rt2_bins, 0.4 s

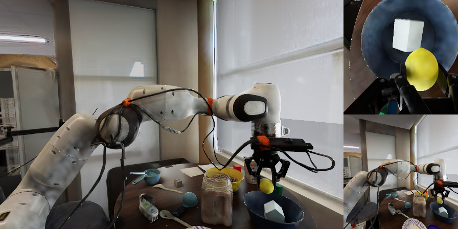R 702 -198 121, -1 -4 -100, -71 70 -2, 45. Camera 163 -554 410, 45 89 -7, 89 -45 -2

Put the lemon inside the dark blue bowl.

0 130 125 126 128 128 128 242
